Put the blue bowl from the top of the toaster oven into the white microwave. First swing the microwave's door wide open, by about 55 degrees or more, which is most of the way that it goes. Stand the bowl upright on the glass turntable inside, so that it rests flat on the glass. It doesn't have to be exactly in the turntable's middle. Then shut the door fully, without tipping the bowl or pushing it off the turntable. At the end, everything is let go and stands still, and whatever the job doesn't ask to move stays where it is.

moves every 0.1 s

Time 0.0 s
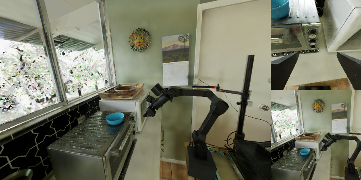C513 R511584423435568533541495591087

R502499505500502501500
R504498509500503501500
R510497520499507503500
R513495527499509504500
R517496539500513505500
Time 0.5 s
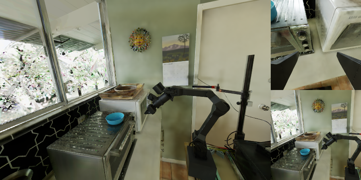C513 R516583432436566540551498586087

R520497547500516506500
R521502558501518505500
R519505563502518505500
R517510565503516504500
R516512565503515503500
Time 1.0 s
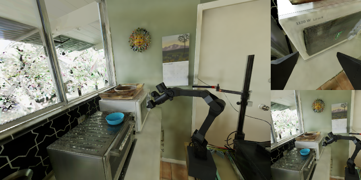C513 R527586461446559560575501566087

R516514564503514503500
R516514564504513503500
R516516564505511504500
R516515564506510504500
R517515563508508504500
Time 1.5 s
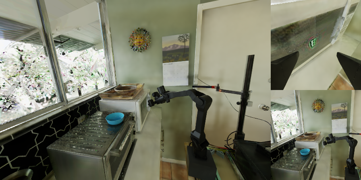C513 R536594493457551574587501550087

R518516563509508505500
R519516562510507505500
R519516562511506505500
R518515557512504504500
R517513553513504504500
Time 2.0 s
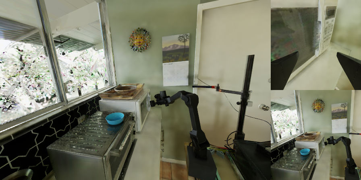C513 R547604522463533587592500540087

R514511542511503503500
R512508534510502503500
R509504522507501502500
R505503514505501502500
R502501506
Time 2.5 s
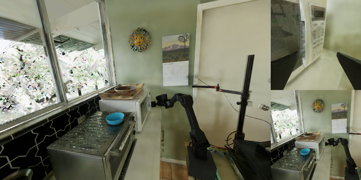C513 R552608535465520591593498537087

R500500502
hold
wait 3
R498503504
R497506508
R494508513
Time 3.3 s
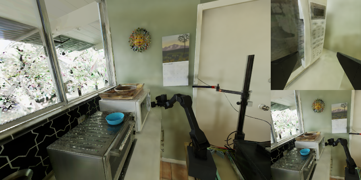C513 R551609537464520591593498537087

R493509518501500499500
R492506518
R493503515
R495501512
R497502510
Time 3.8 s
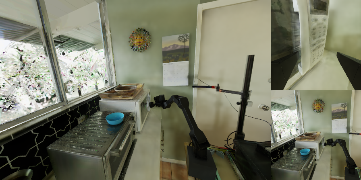C513 R548612545464519591593497537087

R497501507
R499500507
R499499505
R500499505
R500500503
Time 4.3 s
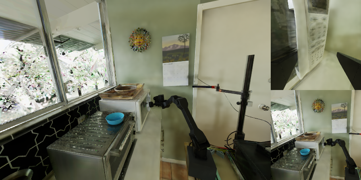C513 R547612548464519591593497537087

R500500503
hold
hold
hold
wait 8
R502500499500501501500
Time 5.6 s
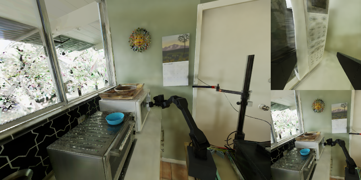C513 R547613548464519591593497537087

R505500499
R507500498500502500500
R509501498499503500500
R511501497499504499500
R514501497499504500500
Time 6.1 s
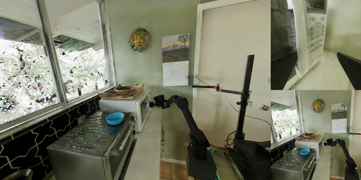C513 R549612547466520592594498535088

R517501495499505500500
R518500494499505500500
R520502492499506500500
R521501490499507499500
R524500487499508499500
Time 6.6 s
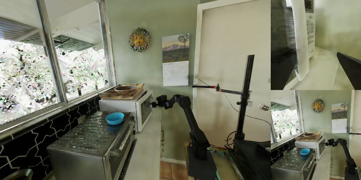C513 R559613542476522595597497525087

R523501484498508500500
R527502479498509500500
R531502476498511500500
R538502470497513500500
R540502466496514500500
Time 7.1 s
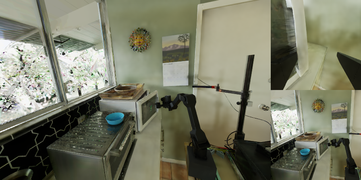C513 R573612529494525596600497508087

R541502462494515500500
R538502461492515500500
R536502458491516501500
R534503456491516501500
R531502454491514502500
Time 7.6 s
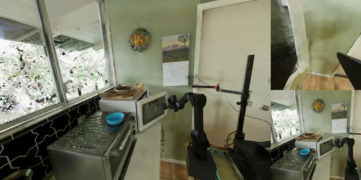C513 R590612507519538591598496481087

R529501453491513502500
R526502451491511502500
R524501450492509502500
R522502449491507502500
R519503449491506503500
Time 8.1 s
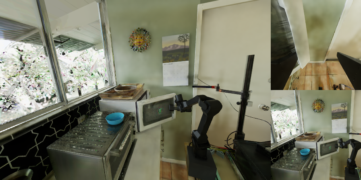C513 R601612484531550581594496467087

R515502450491506503500
R511502452491506503500
R508502457492505503500
R506502461493504503500
R504501467495503502500
